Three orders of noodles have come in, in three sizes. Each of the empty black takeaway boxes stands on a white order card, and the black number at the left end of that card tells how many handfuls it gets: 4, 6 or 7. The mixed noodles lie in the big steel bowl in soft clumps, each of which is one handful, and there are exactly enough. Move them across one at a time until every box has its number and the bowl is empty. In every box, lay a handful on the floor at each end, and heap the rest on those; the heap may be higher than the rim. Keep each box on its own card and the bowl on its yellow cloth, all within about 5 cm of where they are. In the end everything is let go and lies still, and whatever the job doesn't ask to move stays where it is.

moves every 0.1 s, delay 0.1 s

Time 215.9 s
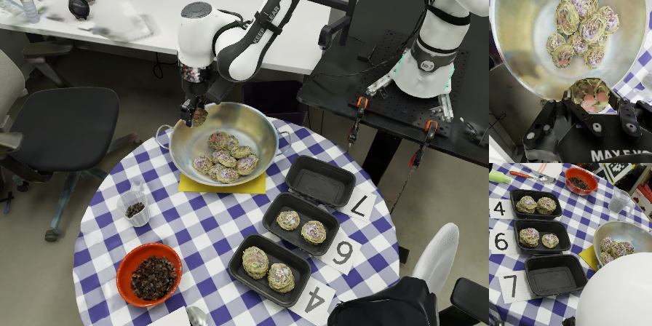C553 R460698441489599497458493409066e562566460

R504499504502503500490
R503499503
R502498502
R502497502
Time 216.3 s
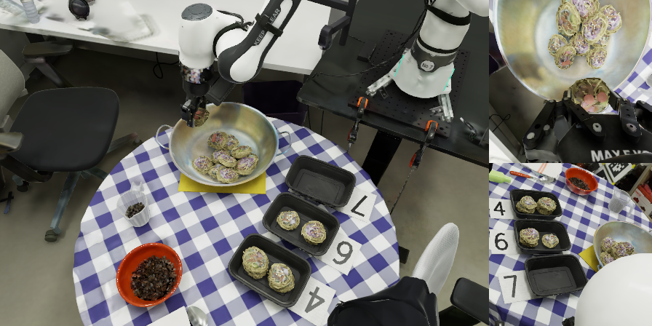C553 R461698442489599499456494410066e562567459

R501497501
R501497501
R501497501
R501497501
R501498501
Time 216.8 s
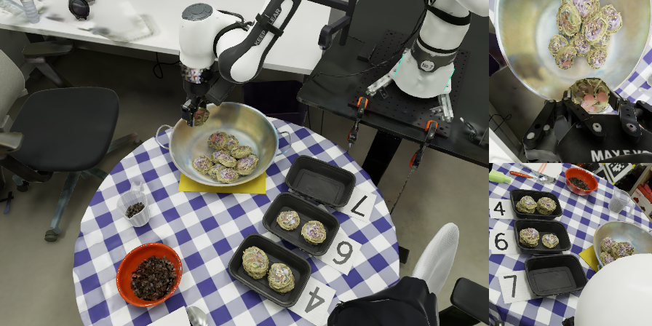C553 R461698442489599499456495411066e562566459

hold
hold
hold
hold
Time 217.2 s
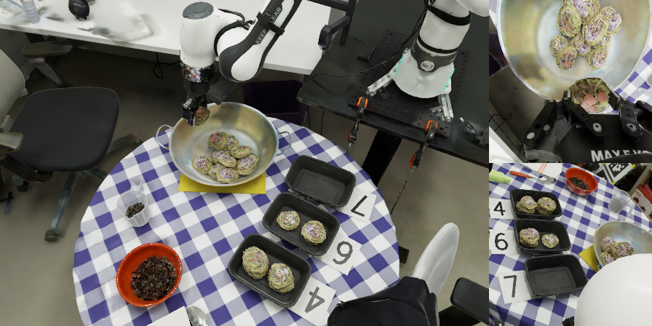C553 R461698442490599499456495411066e563566459

hold
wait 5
R509501489
R519502478499501499490
R522502476
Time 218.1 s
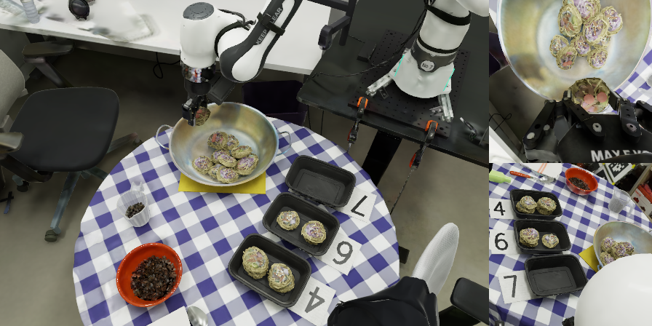C553 R463698441490599500456495410066e563565459

R528500470
R532499467500501498490
R536499465500502498490
R538498464500502498490
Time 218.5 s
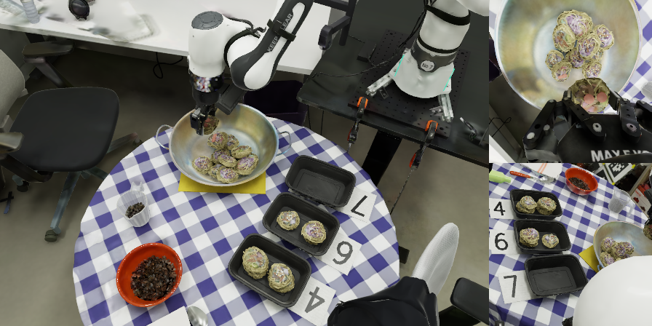C553 R469699433491600499455495411066e565563456

R539498464500502498490
R539499466500502498490
R538499467500503498490
R538499468499503498490
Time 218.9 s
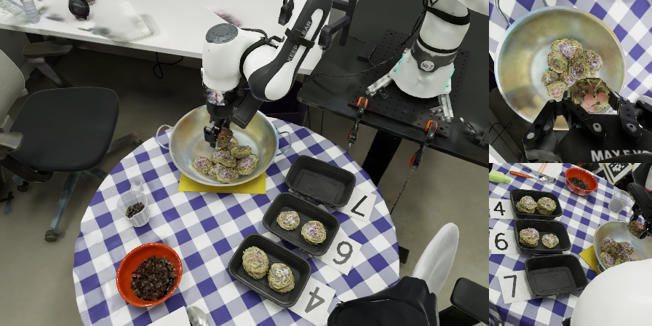C553 R481700420494600499454496411066e569560450

R537499468499503498490
R537498467499503498490
R538498466499503498490
R538498464499503498490
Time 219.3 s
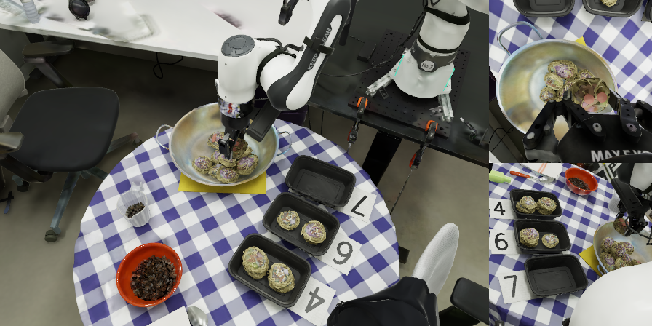C553 R492701411496600499453498412066e573557446

R538499464499503498490
R538499464499503498490
R537499464498503498490
R537499464498504498490
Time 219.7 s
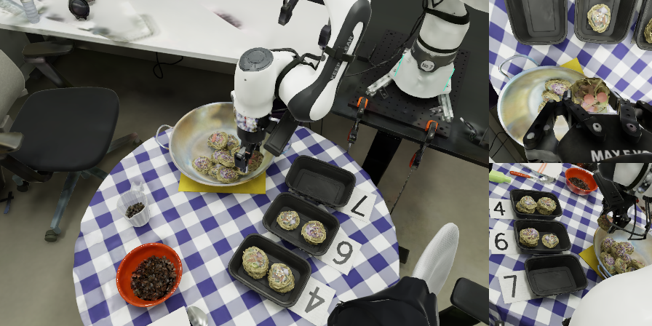C553 R501701401498600500452499412066e576555442

R537499464498504498490
R537499464498504497490
R537502463498504497490
R537505463498504497490
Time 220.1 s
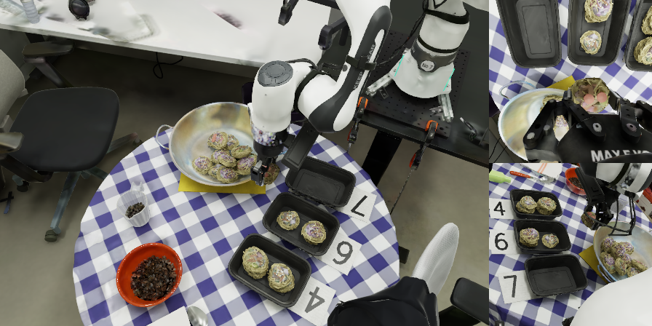C553 R513702390500600499450499413066e581554437

R536508464498504497490
R532518467498504497490
R528527470498504497490
R524536473499504497490
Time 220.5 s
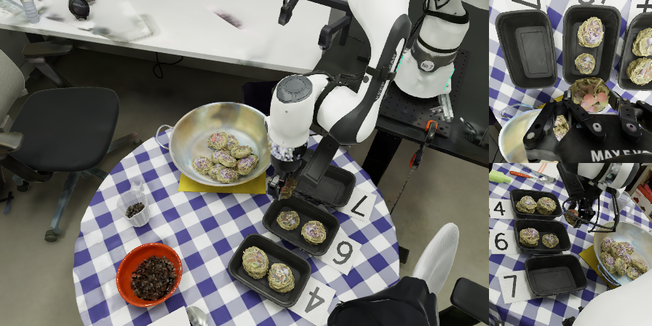C553 R524704380502600498449500414066e583555433

R516545479499503498490
R508548483499503498490
R501546486498503499490
R497535488498503499490
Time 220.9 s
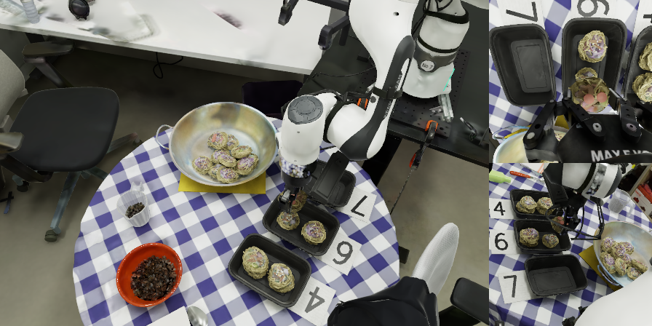C553 R529715378504600499448501415066e582561428

R495530489498503499490
R494525489
R494523490
R495520490
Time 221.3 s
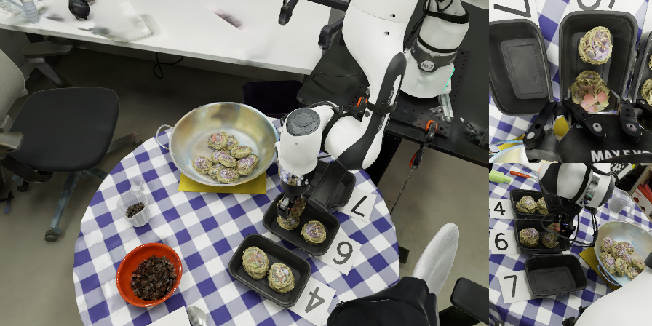C553 R529721377504600499447501415065e579566426

R495519491
R496518492
R496517492
R496515492
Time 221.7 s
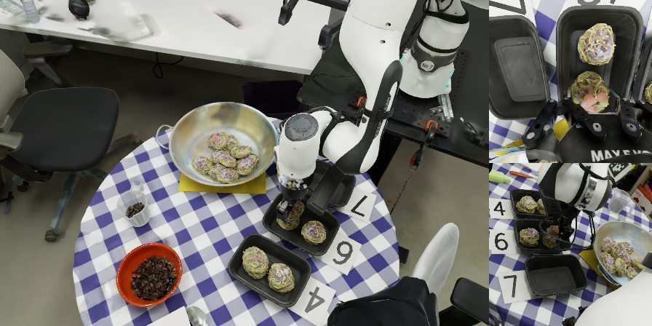C553 R529724377504600499447501415065e578569425

R496512492
R496510492
R496510492
R496511493
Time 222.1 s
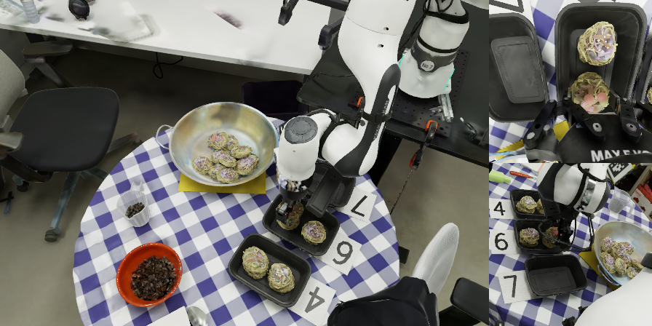C553 R529726377504600498446501416065e578570424

R497512494
R498512495
R498510495
R498507495
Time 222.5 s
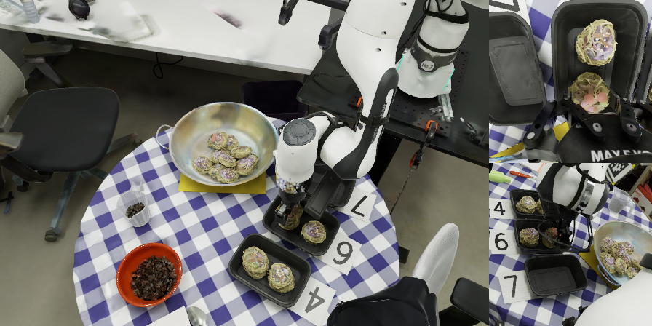C553 R528728377504600498446501416065e577572424

R498506495499500499522
R498504495499500499523
R499504495499500499523
R499504496499499499516
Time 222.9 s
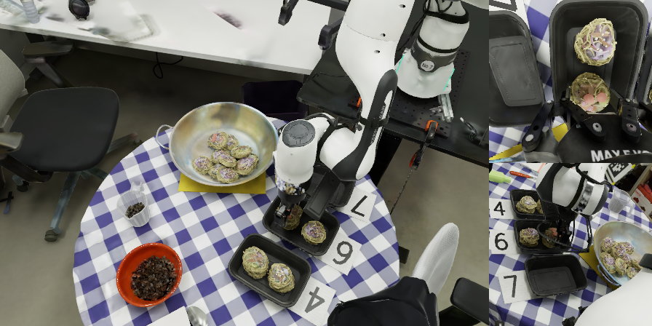C553 R528729376504600498445500416080e577573424

R500504498499499499507
R501503499
hold
hold
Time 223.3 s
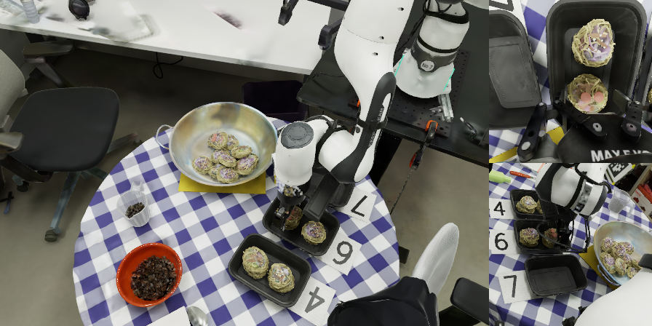C553 R528730375504600497446500416087e577574424

hold
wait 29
R500496501
R500492501
R500485502
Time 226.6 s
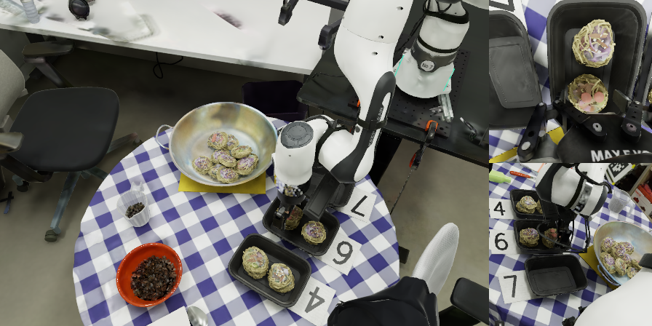C553 R528729375505600497446500416087e577573424

R500480502
R499468503
R499458504501499500500
R490448512501492501500
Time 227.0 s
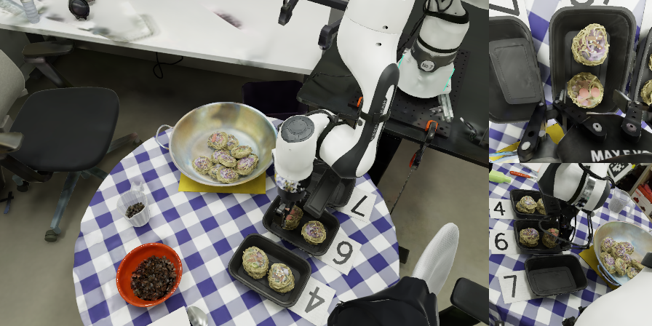C553 R527722375505600496446499416087e578567426

R482441519501486501500
R472451528501483501500
R466464534502483502500
R464478536502484502500
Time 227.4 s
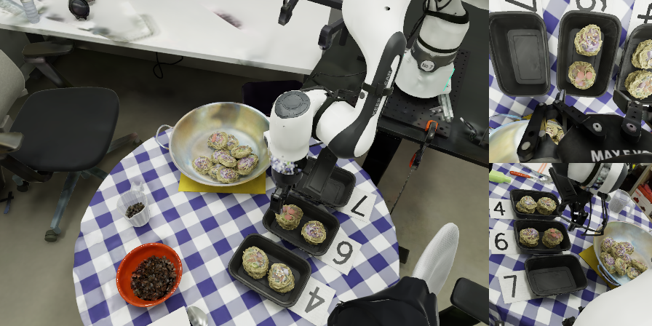C553 R521706380504600497458499409087e580559432

R464493534502484502500
R463501532501484501500
R462505529501484501500
R458508526501484501500
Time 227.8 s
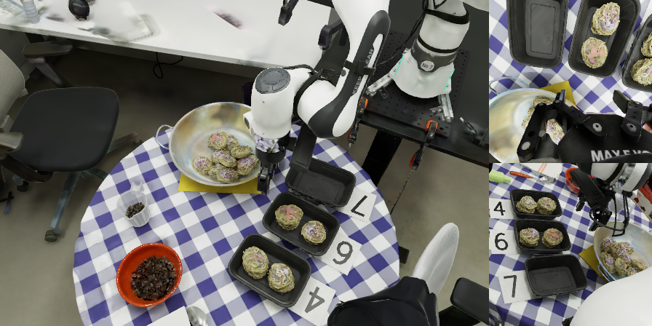C553 R511703391504600498472499404087e577557439

R456511524501484502500
R455514522501484502500
R454516522501484501500
R454517522501484501500
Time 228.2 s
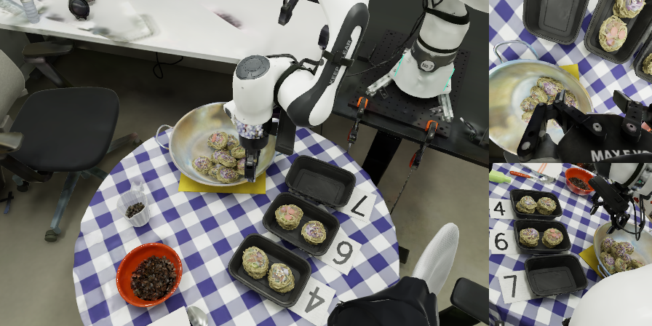C553 R501704401503600499486499401087e573559443

R453517521500484501500
R452517522500484501500
R452517522501484501500
R452517523501484502500
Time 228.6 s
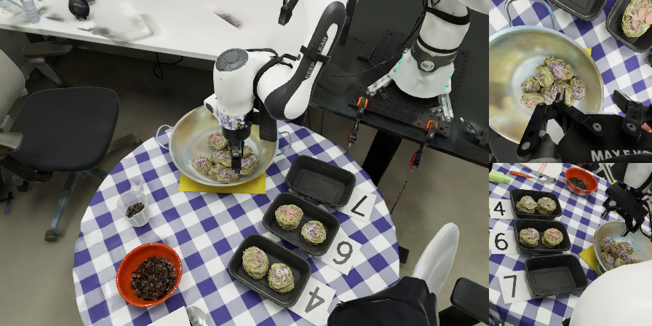C553 R489706409503600499501499400087e568563448

R451518522501484502500
R452518522501484502500
R454518521501485501500
R463516514500488501500
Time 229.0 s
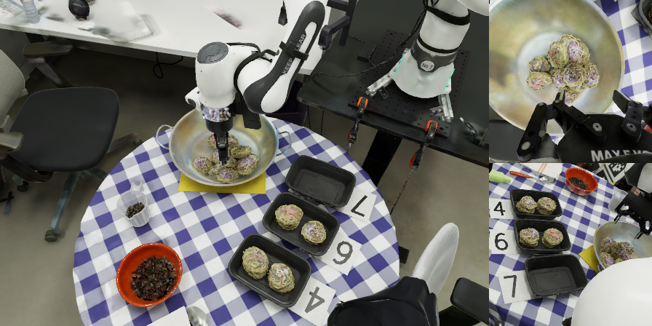C553 R478707418502600500515499401087e563568452

R466515511500490501500
R470515508501491502500
R472514508501492502500
R475513507501492501500
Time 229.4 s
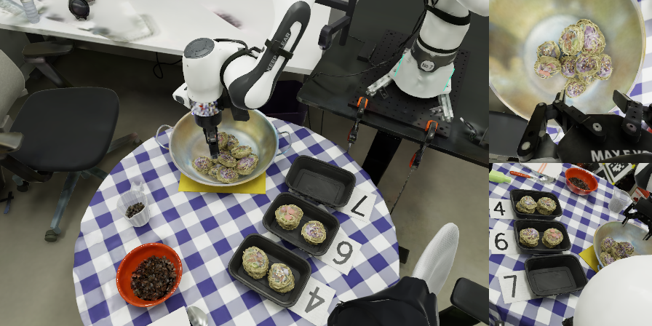C553 R471709423501600499523499403087e560573455

R478513506501493501500
R479512504501494501500
R481512503501495501500
R482512503501495501500
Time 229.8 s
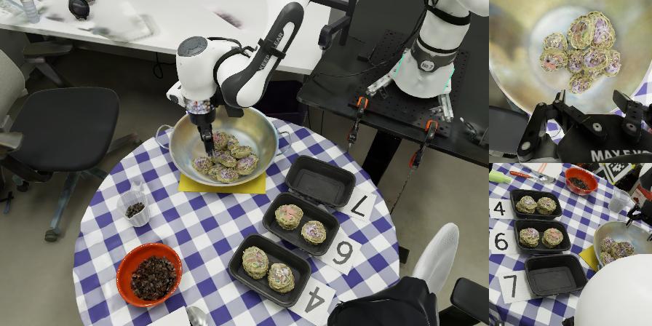C553 R468710425501600499528499404087e559575456

R483512503501495501500
R483511503501496501500
R486511502501497501500
R488510500501497501500
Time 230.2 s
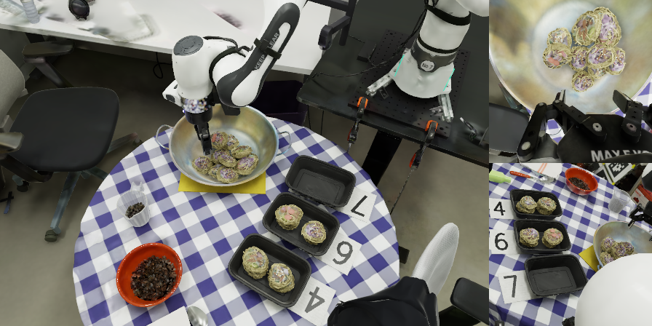C553 R465710426501600499531499405087e558577457

R490510499
R491510498
R491510498
R491510498
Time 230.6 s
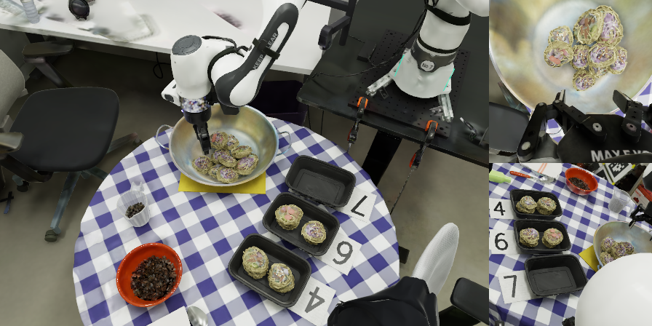C553 R465710427501600499532499405087e557578457

R492509499
R494507499
R496503500
hold
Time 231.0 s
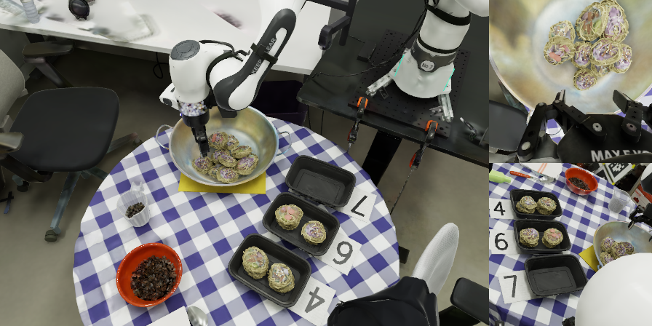C553 R463713426500600500533500406087e556581457

R500498499
R501497499
R502498500
R502498500
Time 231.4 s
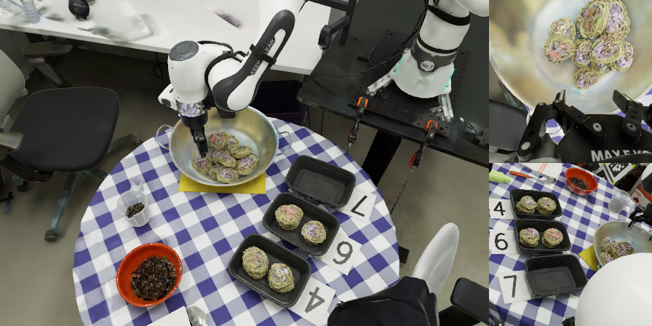C553 R462713426500600500533500406087e556582457

R502499501
R502499501
R502499501
R502499501
R502499501
R502499501
R502499501
R502499501
R502499501
R502499501
R502498501
R501498501
hold
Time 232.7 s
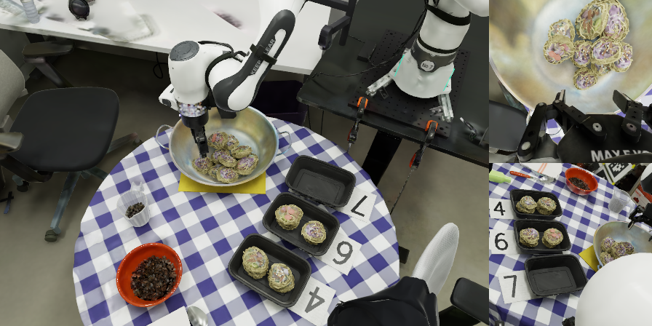C553 R463713426501600500533500406087e556581457

hold
hold
hold
hold
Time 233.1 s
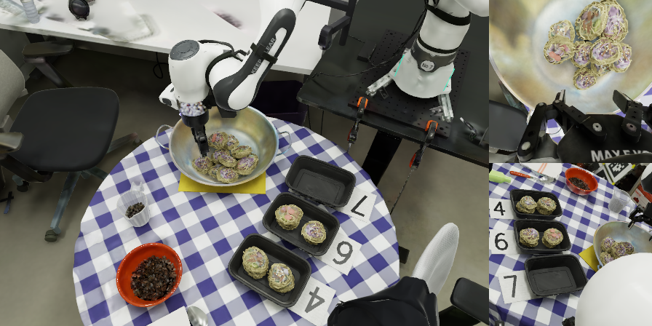C553 R463713426501600500533500406087e556581457

hold
R499516500
R499531500
R499530499
R496538498
R491541496500501503500
R488541495499500504500
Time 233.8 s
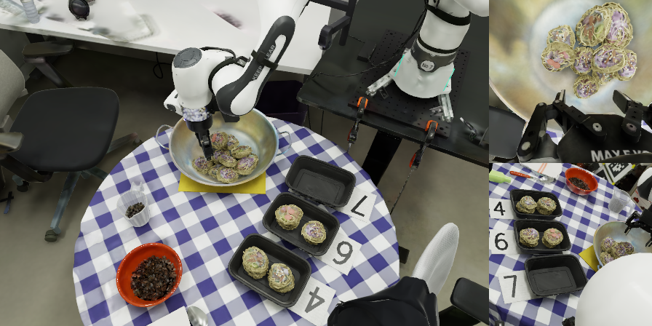C553 R466720427503600501533500405087e555585457

R487541495500500504500
R486536494500500504500
R485532494500500504500
R485526494500500504500
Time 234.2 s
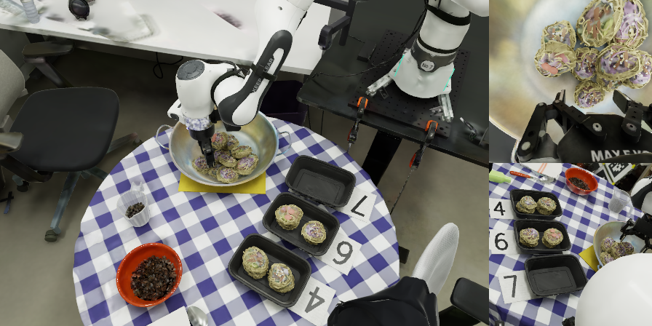C553 R467728428503600500532499405087e554591456

R486522494500500503500
R486518494500499503500
R487515494500499503500
R488512494500499503500
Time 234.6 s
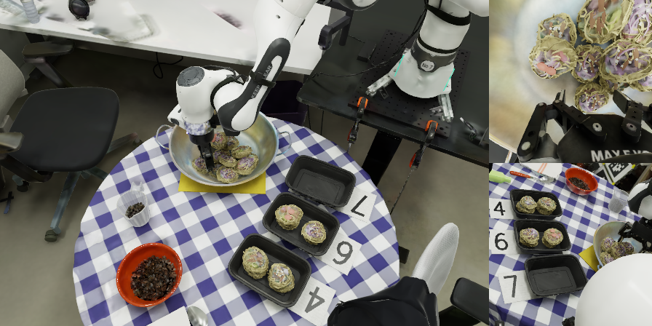C553 R466733427503600500532499405087e553595456

R489510495500499503500
R490509495500499503500
R490509495
R490509495500499503460
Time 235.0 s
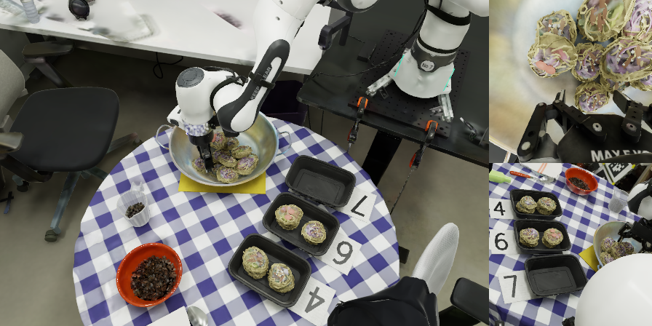C553 R465733427502600500532500405087e553596456

R491509496500499503460
R494508497500500502460
R499508501500500501460
R501508504500500500460
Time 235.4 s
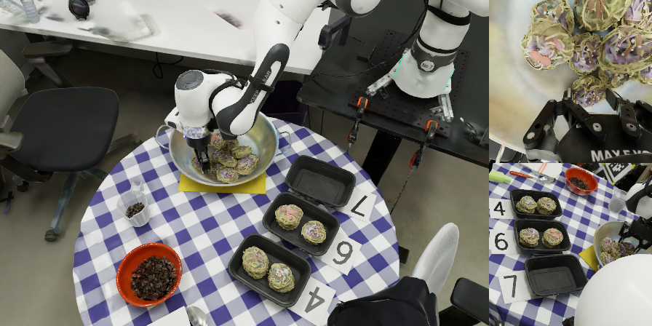C553 R463733425500600500533500406063e553598455

R501508505500501500460
R501508505500501500460
R501508505500501500460
R501508504500501500460
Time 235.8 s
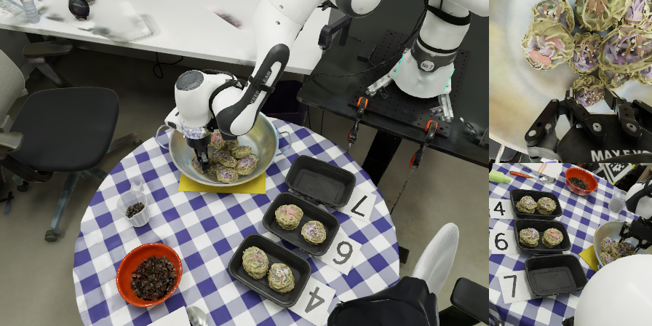C553 R463733425500600500533500406059e553598454

R501508504
R501508504
R501508504
R501508504
R501503504
R501499504
R501483504500502500490
R501467504500504500490
R502449504500511500490
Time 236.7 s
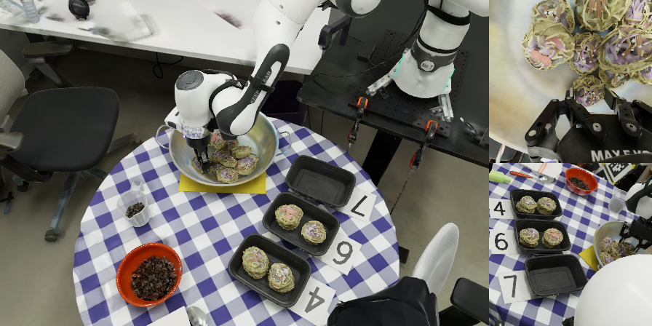C553 R463733425499600500533500406058e554597454

R503435504500518499460
R507426502499523498460
R514423502499526496460
R520423502499527496468
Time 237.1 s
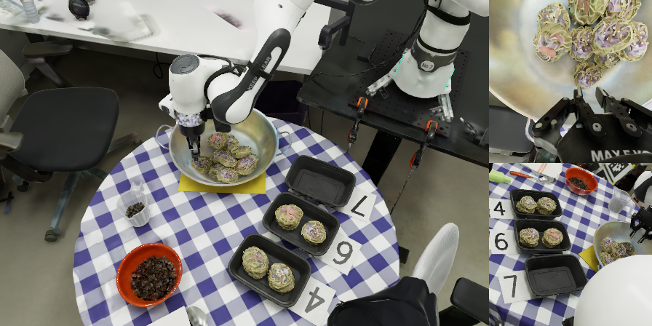C553 R458719425496600500518501402028e555589454

R500500500500500500476
R500500500500500500486
R502514501
R500507502
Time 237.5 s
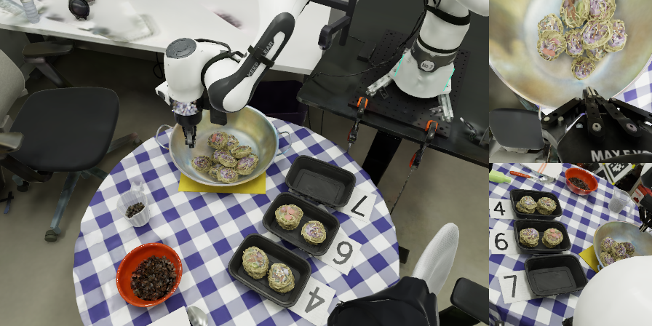C553 R457712425496600501508502400000e557583453

R498498500
R499494499
R500494499
R501495499
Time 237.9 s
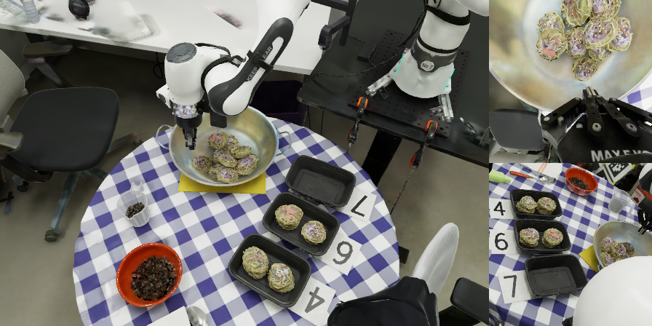C553 R457712425495600502508502400000e556584453

R502495499
R502496499
R502496499
R503496500
R503497500
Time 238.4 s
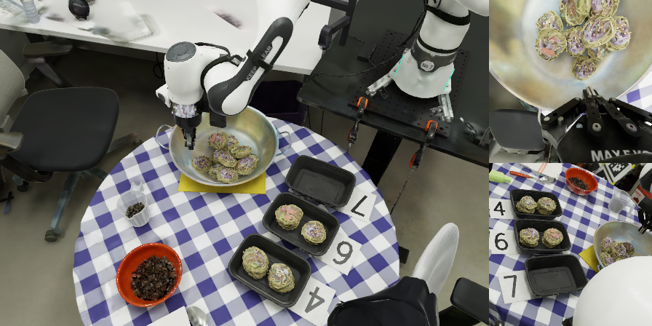C553 R456712425495600501507501400000e556584453

R503498501
R504499501
R504500502
R504500502
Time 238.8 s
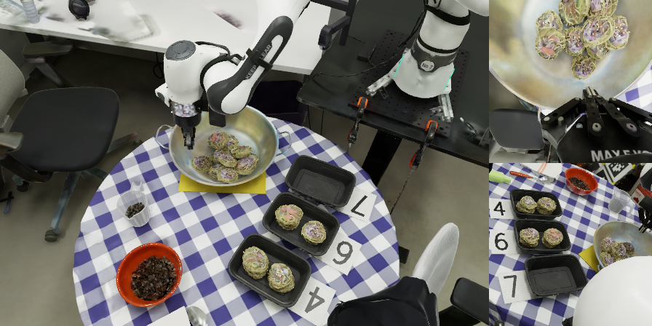C553 R456711425495600500508501400000e556584453

R503500501
R502499501
hold
hold
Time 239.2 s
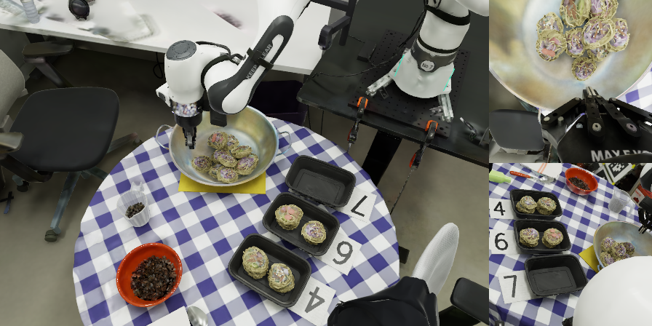C553 R457711425495600500508501400000e557583453

hold
hold
hold
R509499512501496495540
R517497524501492491540
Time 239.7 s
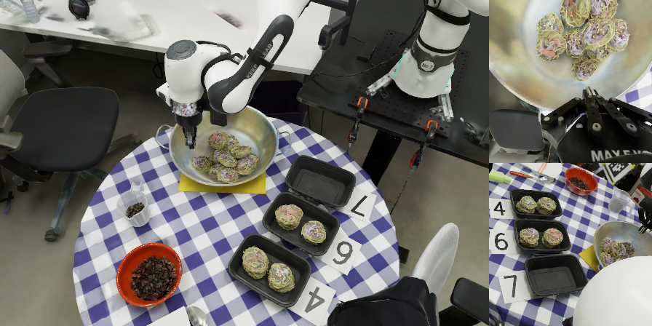C553 R458711426496600501509501400002e557583454

R524494534501489488540
R524492536501488487540
R523492531500489488540
R517494517499493492540
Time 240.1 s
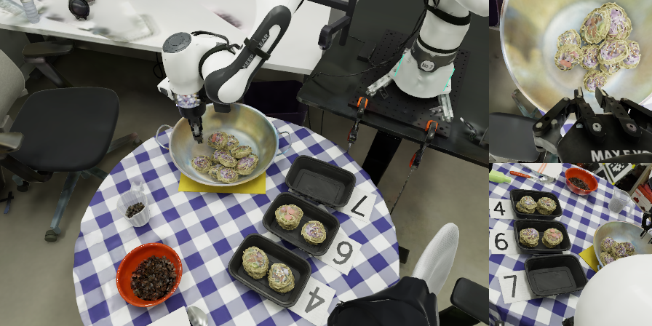C553 R464710437508600504520502402040e557580457

R515495512499494493540
R514497509500494494538
R513497509500495494529
R510497509500495495520
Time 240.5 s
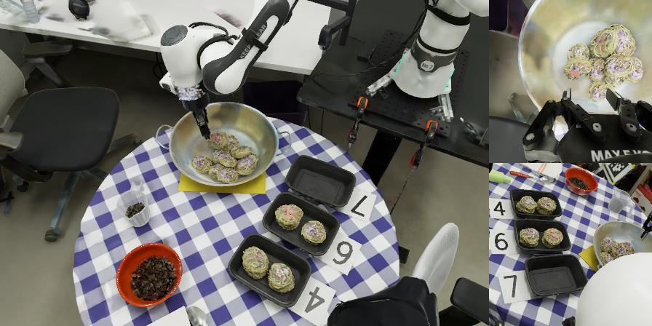C553 R468709441514599504526501403077e557579459

R508497509500496496510
R507497509500496496500
R506497508500497496500
R506497508500497497500
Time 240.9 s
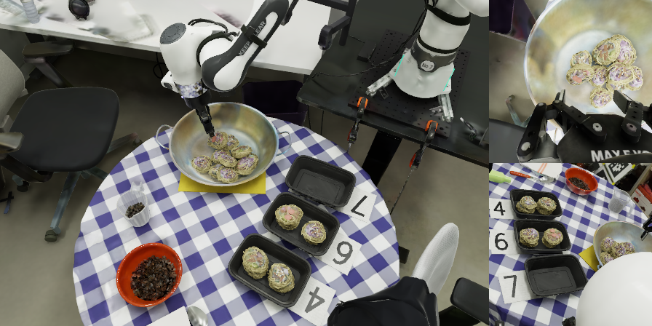C553 R470709443518598505529499404088e557578460

R505497507500497497500
R503498505500498498500
R502498503
hold
